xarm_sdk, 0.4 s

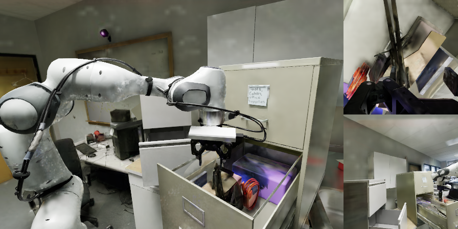R 361 -356 413, 6 4 -100, -25 97 2, 70. Camera -172 -552 744, 81 54 -23, 54 -84 -6
arm.set_servo_cartesian([360.9, -356.3, 413.5, 178.9, 4.0, -165.3])
arm.set_gripper_position(683)

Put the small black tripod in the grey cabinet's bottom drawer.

arm.set_servo_cartesian([405.9, -376.6, 408.6, 179.8, 4.9, -154.1])
arm.set_gripper_position(681)
